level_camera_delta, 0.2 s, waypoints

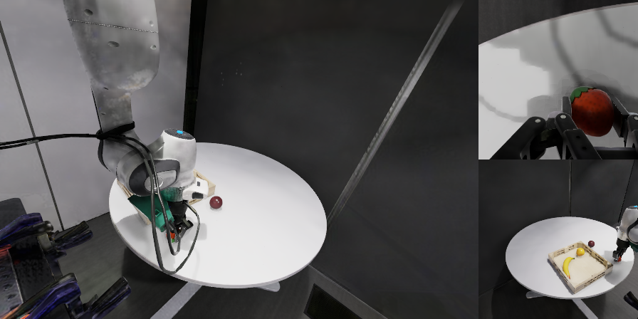R -113 510 422, 0 100 0, -81 0 59, 43. Camera 532, 9 44 89, 98 -20 0

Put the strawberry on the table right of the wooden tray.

R498498500500500500461
